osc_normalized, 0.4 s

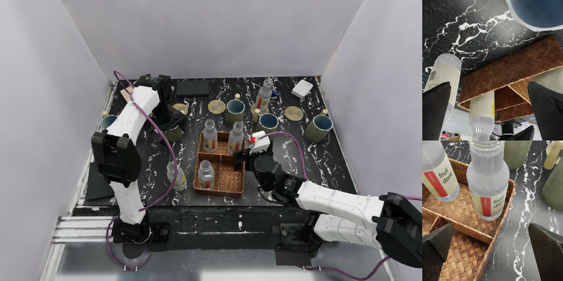R 272 -80 141, 91 29 -29, 31 -95 2, 90. L 332 199 144, -2 0 -100, 76 -65 -2, 90. Camera -98 44 853, 50 1 -86, 1 -100 -1

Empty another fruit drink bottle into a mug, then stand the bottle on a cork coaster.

[0.005, -0.003, -0.003, -0.005, -0.003, 0.002, -0.99, 0.000, 0.000, 0.000, 0.000, 0.000, 0.000, -1.00]
